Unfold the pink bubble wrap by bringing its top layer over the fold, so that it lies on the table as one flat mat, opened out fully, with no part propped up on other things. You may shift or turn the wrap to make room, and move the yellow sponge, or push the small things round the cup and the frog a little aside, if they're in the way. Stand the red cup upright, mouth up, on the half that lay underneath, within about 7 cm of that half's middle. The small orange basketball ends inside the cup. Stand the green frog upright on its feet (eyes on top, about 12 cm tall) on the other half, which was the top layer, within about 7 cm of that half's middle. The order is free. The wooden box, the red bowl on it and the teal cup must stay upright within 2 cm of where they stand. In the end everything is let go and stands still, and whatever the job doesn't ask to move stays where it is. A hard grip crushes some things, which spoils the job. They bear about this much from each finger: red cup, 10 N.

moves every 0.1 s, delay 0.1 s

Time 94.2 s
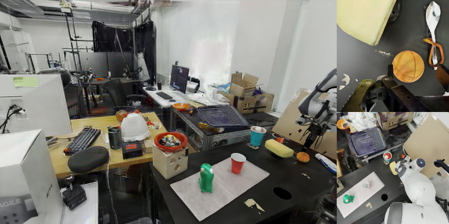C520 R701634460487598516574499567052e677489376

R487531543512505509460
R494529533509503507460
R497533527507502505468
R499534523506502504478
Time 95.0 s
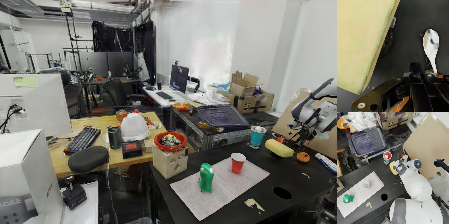C520 R696646470482595524577498563000e680503378

R502520514504500502500
R502520512504500502500
R501518512504500502500
R501518511504500502500
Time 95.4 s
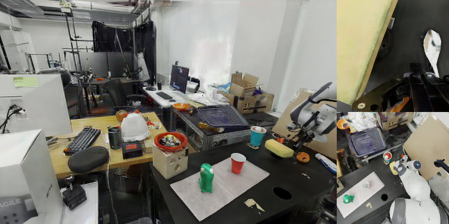C520 R696649471482595525578498563000e680507378

R501518510503500502500
R501517509503500502500
R501515509503500502500
R501512508503500502500
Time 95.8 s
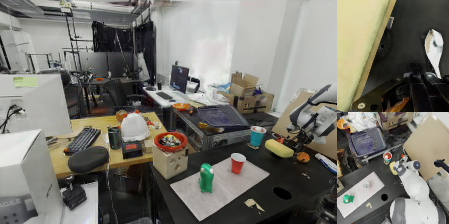C520 R696652471482595525578498563000e680509378

R501510508503500502500
R500509508503500502500
R500508508503500502500
R500508508503499502500
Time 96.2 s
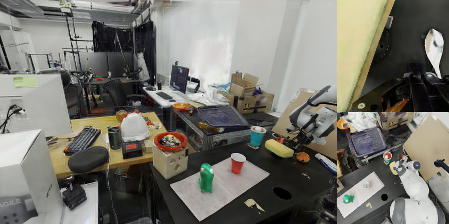C520 R696652471482595526578498563000e680511378

R501507507503499502500
R501505506
R501505503
R500505500
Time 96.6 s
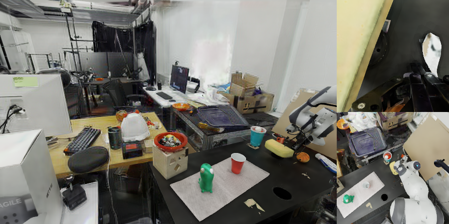C520 R696653474481594528578497563000e680512378

R500500500500500500500
hold
hold
hold
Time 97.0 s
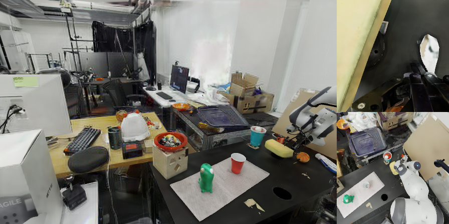C520 R697653474481594529578497563000e681513378

hold
R501500500
R503501501
R506501503
R507501504
R509501504
R511501504
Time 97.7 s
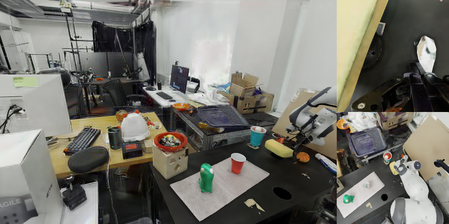C520 R697653476481593530578496563000e681514378

R513501504
R514502505
R514502505
R514502505
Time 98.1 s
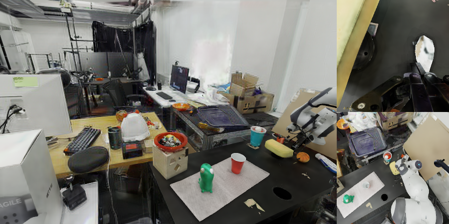C520 R700653478480593530578496563000e681516377

R514502505
R514502504
R514502504
R500500500500500500500
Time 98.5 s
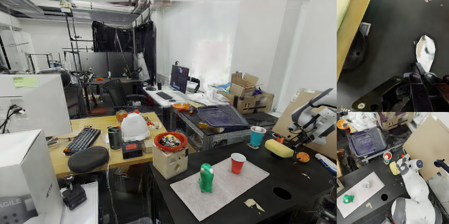C520 R701653479479593531578496563000e682518377

R500500500
R497500498
R497500498
R498499498
R499498498
R502497499
R506497501
R509497502
R512497504
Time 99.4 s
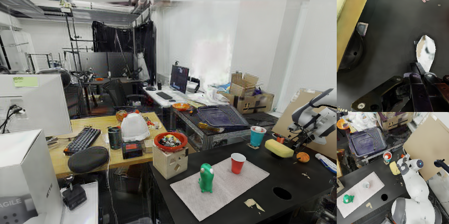C520 R702653480479593531578496563000e682519377

R515497505
R515497505
R513498504
R511497503
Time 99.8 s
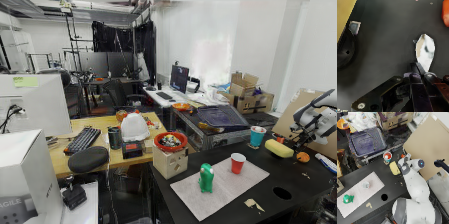C520 R705653481479592532578496562000e683521376

R505488498497499499500
R499478493495499498500
R494465485495499498540
R491453477494499498540
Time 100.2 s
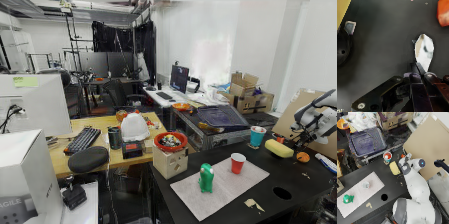C520 R706652482479592532578496562004e683519376

R491448468493498497540
R492448460492498496540
R496456452490498495540
R501464445489497493540
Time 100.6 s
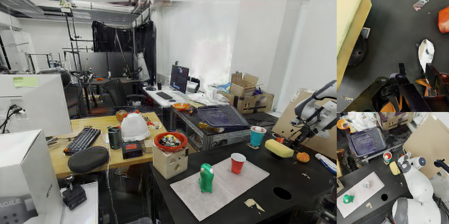C520 R702640476479594527577498564046e682505377

R503474453491498494540
R505480455491498493535
R506484459491497493526
R508486461491497492516
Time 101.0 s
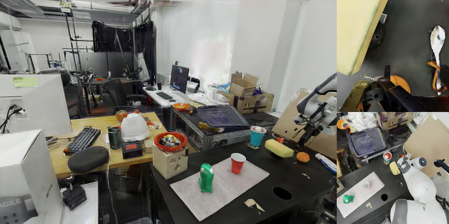C520 R703638468482596521575500566079e680497377

R507486469493497493507
R506486472493498494500
R506485475494498494500
R506485476494499494500
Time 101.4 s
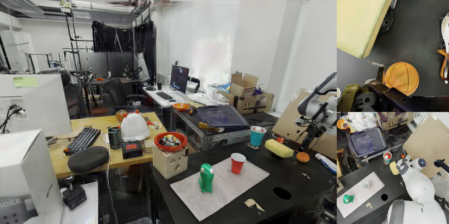C520 R703638462485597516573500568086e678494377

R506485477494499495500
R506485478494500495500
R506485478494500495500
R506485479494500495500
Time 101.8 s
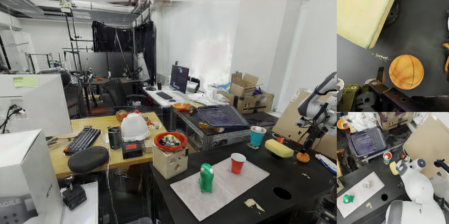C520 R704639459486598514572500570086e677492377

R505485482495501496500
R504484485496501496500
R504484487496502497500
R504484488497502497500
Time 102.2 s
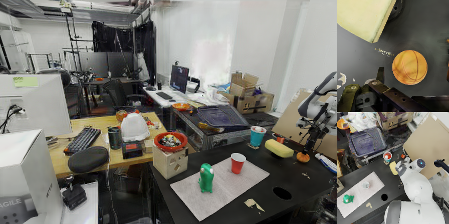C520 R704639457487598512571500571086e676491377

R505484489497502497500
R505485489497502497500
R504486490497502498500
R501490492498502499500
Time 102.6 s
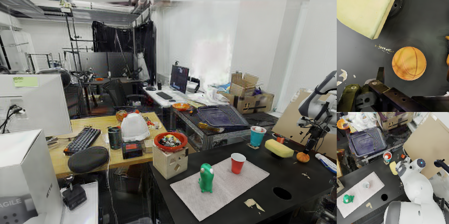C520 R705635456490599511571500570086e676488377

R499496493
R498500495
R499503498
R500504501
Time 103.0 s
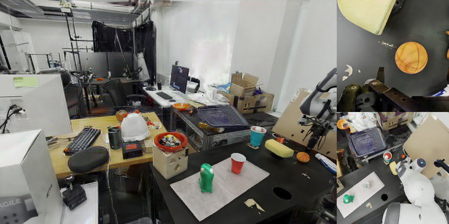C520 R705634454490599509572501569086e675486376

R501503503
R501502503
R501502503
R501502503
R501502504
R501502503
R501502503
R502515507
R502529511
R501541511
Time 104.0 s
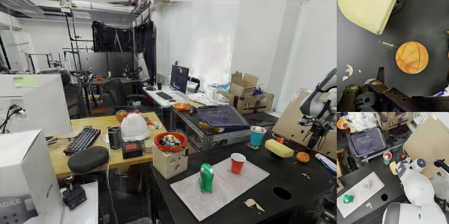C520 R705636454490599510572500569086e675489377

R499549510
R498546509
R497540510
R498525510
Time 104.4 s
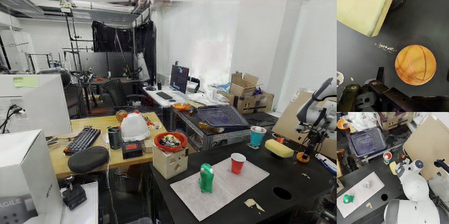C520 R705648454490599508572502570086e676498379

R498514510
R498505509
R498501508
R498501506501501500460
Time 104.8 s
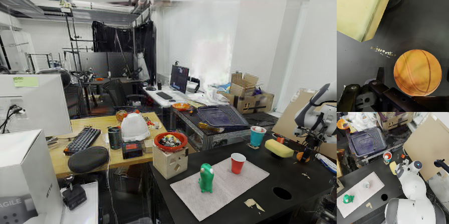C520 R705651456490599508571501570086e676503379

R498501505501501500460
R498502503501501500460
R498503502501500500460
R499502501501500500460
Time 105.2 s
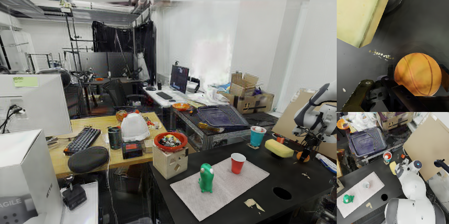C520 R704651457490599509572501570059e676503379

R500502500501500500460
R500503500500500500460
R500503499500500500460
R500486499
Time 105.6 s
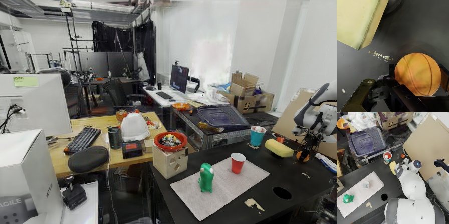C520 R704651457491599509572500570059e676502379

R500469499
R500450499
R499432497
R498421492
R496417486497500501490
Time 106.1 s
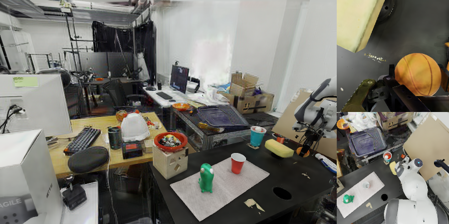C520 R705640462492599513572497569059e675495378

R495436480496500502490
R495457477495500501490
R495476476495500501490
R496488477495500501490
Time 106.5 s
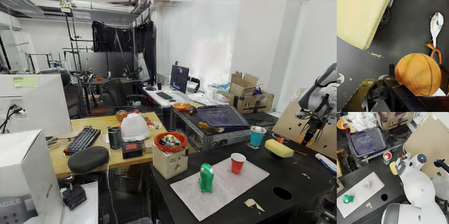C520 R705626462491599513572497569059e674484376

R497492480495500500490
R498491483496500500490
R498489487497500500490
R498489492
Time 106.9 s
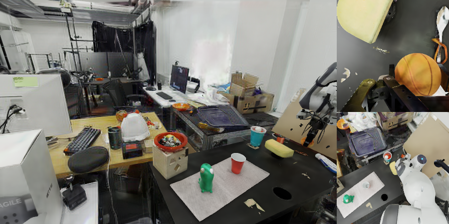C520 R705626458491599510572499569059e673482375

R498492496
R499496498
hold
R501504501
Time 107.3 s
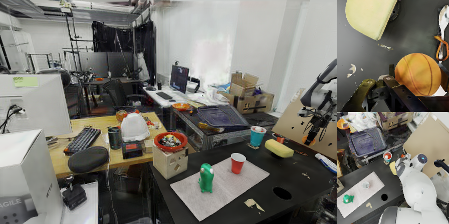C520 R704623457490599509572501569059e673479374

R501504502
R501504503
R501504504
R501504504
R501503504
R501503504
R501503504
R501502504
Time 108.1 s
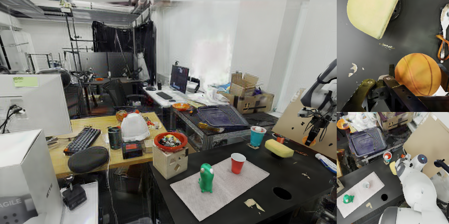C520 R704624456490599509572501569059e673479374

R501502504
R501501504
R501501503
hold
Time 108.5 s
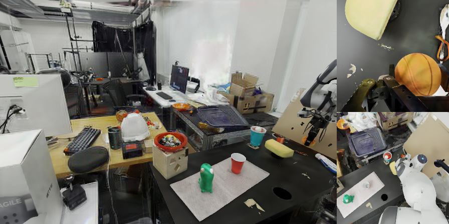C520 R704624457491599509572500569059e673480375

hold
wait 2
R484498502500497501490e495497500
R440493505499488502490e479489500
R378486505497475502490e457479498
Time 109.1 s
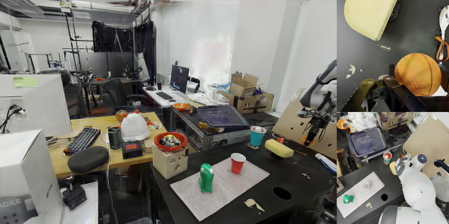C520 R701624458490599509571501571059e670480375

R389486502497476502490e460479497
R348477486496467502490e444467491
R396478479496476501490e461470489
R364471459495467501490e451461480
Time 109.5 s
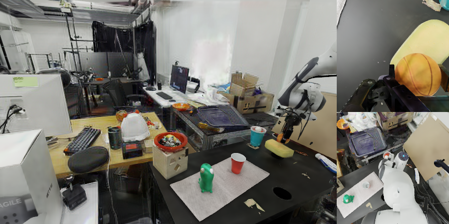C520 R660622462485599505548503587059e657477375

R407475461495476500490e468466482
R375470441495466500490e457460474
R415475449495475499490e471467478
R396472432495469499490e464463471
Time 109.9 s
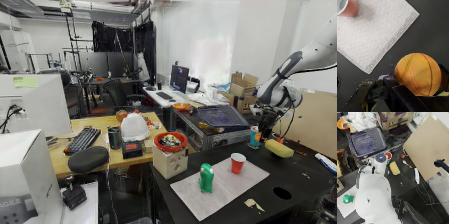C520 R624618453484599498522505597059e644471371

R399471424495468498490e465463468
R417474429496472498490e471467470
R452478447497481498490e483473476
R487484467498490498490
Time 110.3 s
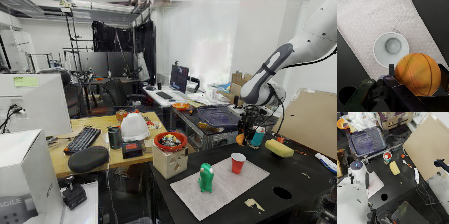C520 R592612436486599492494507600059e634465366

R510488482498496498490
R517491489498498498490
R514492490498498498490
R510492489498497498490
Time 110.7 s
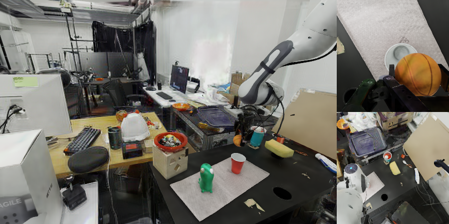C520 R594612435486599492494508599059e633463364

R506492489498497499490
R503493491
R502495495
R501498498
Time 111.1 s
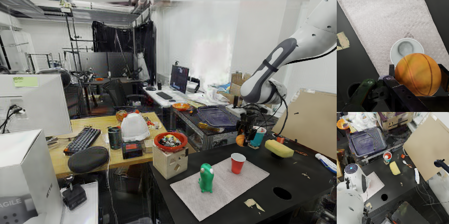C520 R596609432488599490492509599059e634461363

hold
R499502501
R498503502
R498503502
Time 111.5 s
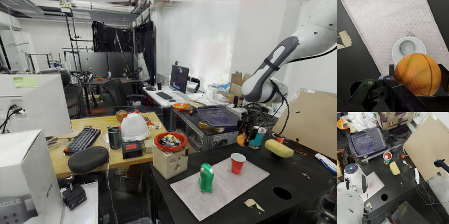C520 R596609432488599489491509599059e634461363

R498503502
R498503502
R498503502
R498503502
R498503502
R498502502
R498502503
R499501503
R499501503
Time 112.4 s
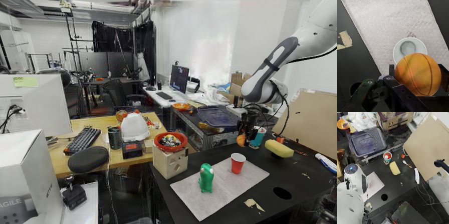C520 R596610431488599489491510599059e634461363

R499500502
hold
hold
hold
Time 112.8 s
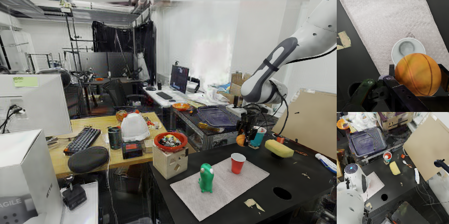C520 R596610432488599489491510599059e634462364

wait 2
R498512499
R496525497
R496524498
R495529499
R495528500
R495526501
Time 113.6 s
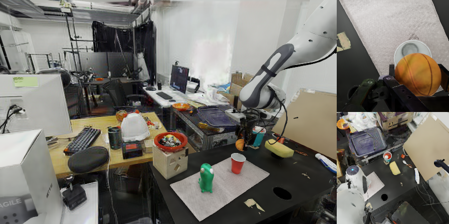C520 R595617430488599488491511599059e633466366

R496519502
R496516503
R497514504
R497512503
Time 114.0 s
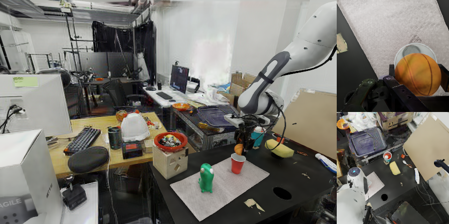C520 R594623430488598488491511599059e632470368

R498511503
R498510503
R498510503
R498511503
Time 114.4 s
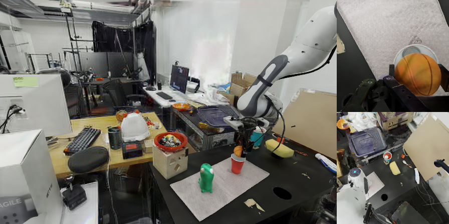C520 R594626430488598488491511599059e632472369

R498510503
R498508502
R499505502
R499502502
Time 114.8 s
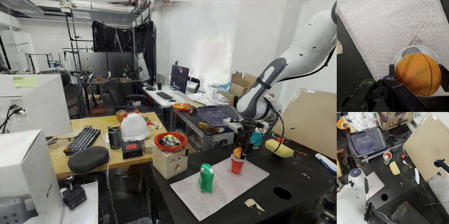C520 R594628430488598488491511599059e631474370

R499501503
R499500503
R499500502
hold
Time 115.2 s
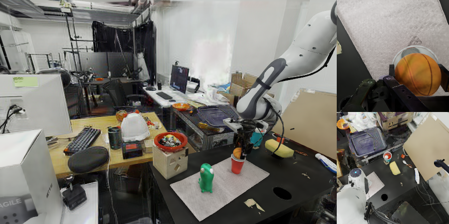C520 R594628430487599489491510599059e631474370

hold
hold
hold
hold
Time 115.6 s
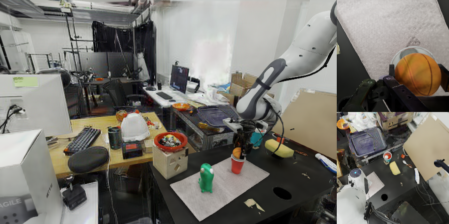C520 R593628430487599489491509599059e631474370

R501500499500501499527
R502500500500501499527
R502500500500500499527
R502500500500500499520
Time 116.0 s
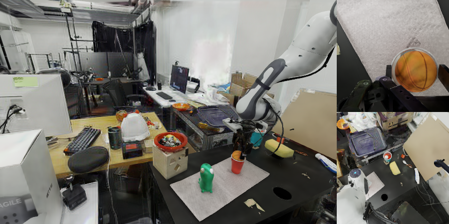C520 R593628430488599490491509599076e631474370

R502483500500500500510
R501466500
R501447499
R502433496
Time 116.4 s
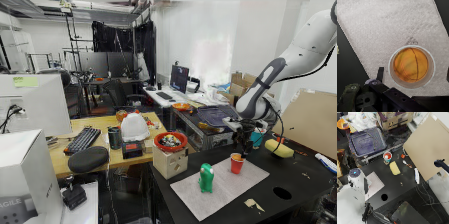C520 R593625433487599492491507599086e631471368

R504425491
R505422487497501499500
R506442485497501498500
R506463484497502498500
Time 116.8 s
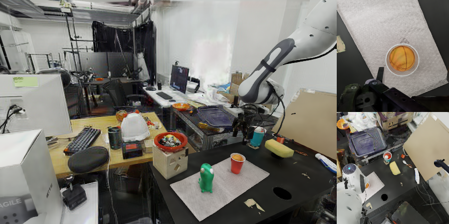C520 R592605434486599492489506599086e633461362

R506483484497502498500
R506495486497502498500
R506498488497502498500
R505497491497502498500
